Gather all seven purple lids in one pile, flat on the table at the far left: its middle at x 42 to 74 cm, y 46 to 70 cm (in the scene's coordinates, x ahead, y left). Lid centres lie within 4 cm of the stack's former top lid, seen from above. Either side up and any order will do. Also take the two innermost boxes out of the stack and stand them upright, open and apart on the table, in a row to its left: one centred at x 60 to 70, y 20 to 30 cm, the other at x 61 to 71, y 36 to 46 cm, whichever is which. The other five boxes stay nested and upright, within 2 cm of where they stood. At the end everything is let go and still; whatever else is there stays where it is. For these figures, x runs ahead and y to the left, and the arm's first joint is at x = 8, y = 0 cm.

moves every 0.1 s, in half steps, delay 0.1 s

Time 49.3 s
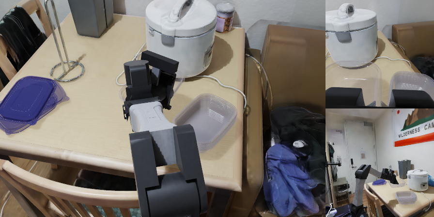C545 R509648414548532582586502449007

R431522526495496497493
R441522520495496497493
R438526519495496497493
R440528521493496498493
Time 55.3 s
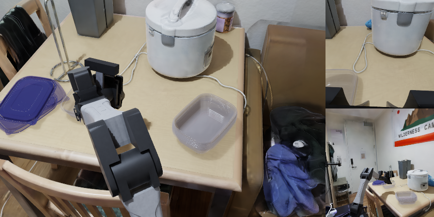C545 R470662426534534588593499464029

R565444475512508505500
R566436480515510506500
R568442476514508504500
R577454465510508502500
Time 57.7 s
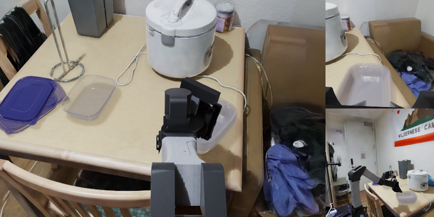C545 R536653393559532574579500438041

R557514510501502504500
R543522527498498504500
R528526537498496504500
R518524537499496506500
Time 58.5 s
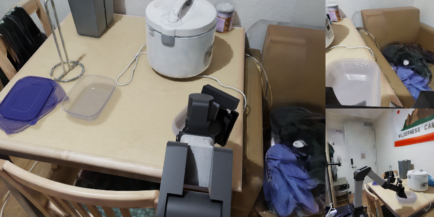C545 R548664394559540570577499436041

R506492521507498502500
R508496519507500502500
R507498518506500501500
R505500516
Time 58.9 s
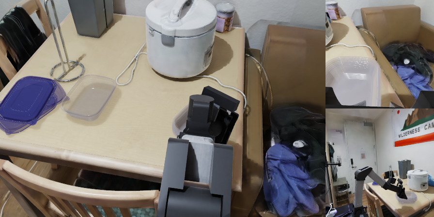C545 R548666395559540570577499436041

R507500515504500502500
R507496515
R506494513
R506488513506500501500
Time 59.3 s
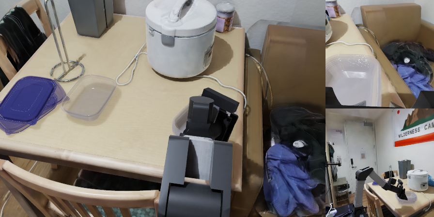C545 R548668395559541570577498436041

R506486513507500502500
R506486513507500502500
R504486515507498502500
R502490512
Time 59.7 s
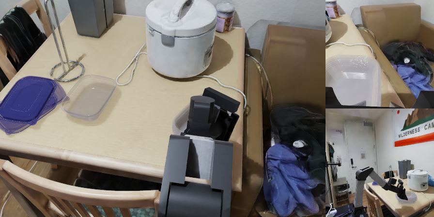C545 R549668396559541570577499436041

R499496506
hold
hold
hold
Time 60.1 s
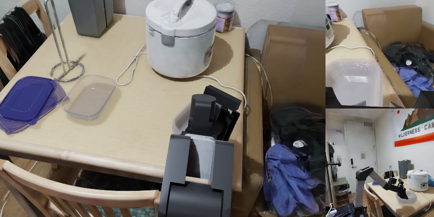C545 R549667397558539571577501436041

hold
R500502497499502498460
R500502497499502498460
R500502497499502498473
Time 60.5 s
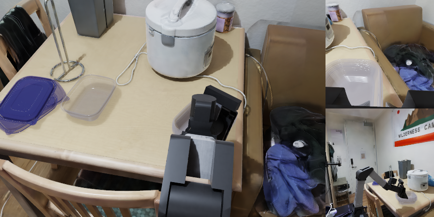C545 R549667397558539571577501437017

R499502498499500498493
R500502497499502498494
R502502499499502498494
R501490492494502499494
R500478484488502502494
R500450484488502502494
R499424483490500500494
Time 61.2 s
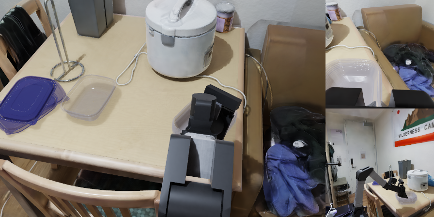C545 R549666397558541570577500436007

R500402490500500500494
R500388500509500498494
R500416500509500498494
R499450496
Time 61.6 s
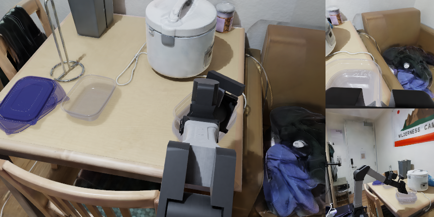C545 R549654398558540571577501436007

R498478488
R498486488
R498482491
R499480493
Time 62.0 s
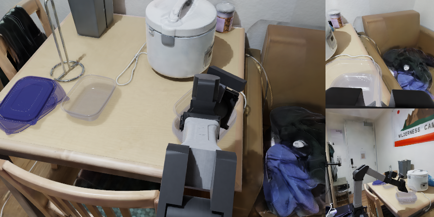C545 R549652398558540570577501436007

R499478496
R500478497
R500482500
R500490503
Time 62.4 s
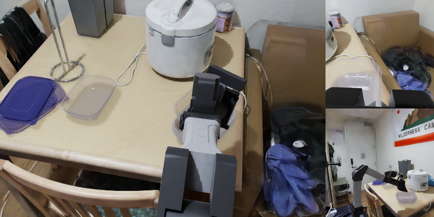C545 R549651397558540570577501436007

hold
hold
hold
hold
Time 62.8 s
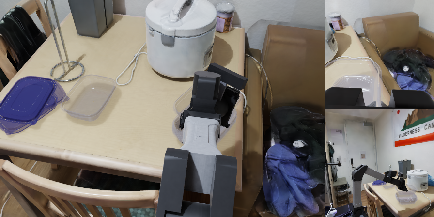C545 R549649397559539571577501436007

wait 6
R478500511
R456496518497502500494
R430500531498496501494
R415512538498490501494
R417530537497486503494
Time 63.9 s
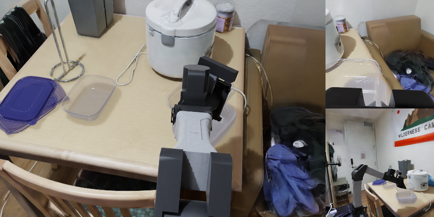C545 R542645401558537573578502438007

R445536521494490502494
R447532523494490502494
R439524529497488503494
R422522538498484501494
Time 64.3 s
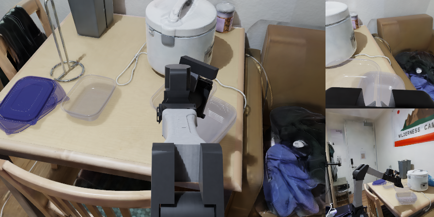C545 R533648404553539576582501443007

R436524529498486501494
R438528528497486503494
R436526532498486501494
R422522540498482501494
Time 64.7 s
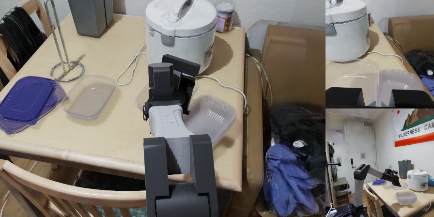C545 R521650409546539580587500450007

R437520531498486501494
R433522532501484502494
R433522534501484502494
R422524543501482502494
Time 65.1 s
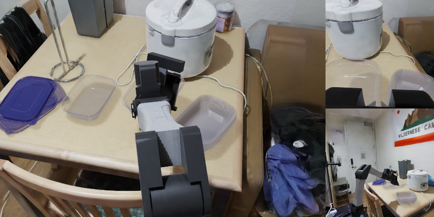C545 R511651414540539583590500457007

R419540546504482502494
R420556547505482503494
R447552533504486502494
R470560527503490503494
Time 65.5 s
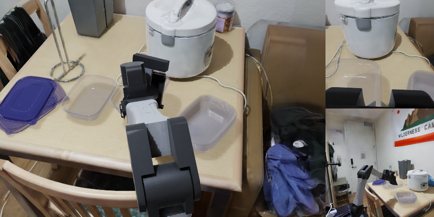C545 R500656420534539586593501463007

R485556520504494502494
R488554517504496502494
R491564508
R493570501
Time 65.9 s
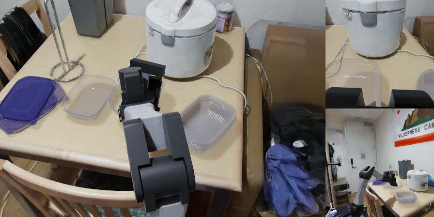C545 R498660423532537587593502464007

R493568495494496499494
R495562494494496499494
R495556494494496499494
R495552491494496499494
